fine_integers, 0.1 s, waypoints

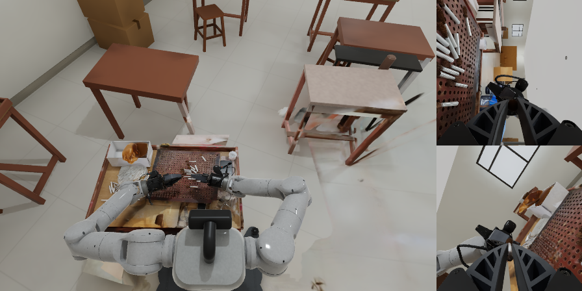R 398 102 175, 19 98 7, 57 -5 -82, 6. L 397 172 172, 37 -93 0, 2 1 100, 21. Camera -129 -11 1255, 56 -1 -83, 1 -100 2
39795,10220,17501,-15059,-3150,-6366,579,39740,17185,17196,15452,3100,2765,2094

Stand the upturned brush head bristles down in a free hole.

39941,9602,17910,-15918,-3484,-6304,0,39786,17821,17235,15458,3066,2805,2196
